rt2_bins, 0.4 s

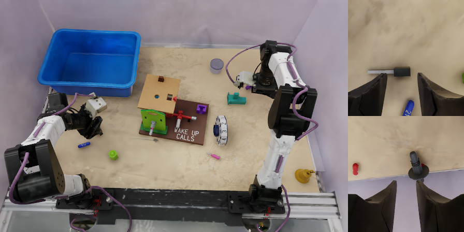R 422 -406 99, 2 -19 -98, 99 -14 5, 27. L 271 300 57, 45 -50 -74, -74 -67 0, 44. Camera -158 -1 963, 47 0 -88, 2 -100 2

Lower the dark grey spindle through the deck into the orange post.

0 128 97 102 122 138 151 180 128 128 128 128 128 128 129
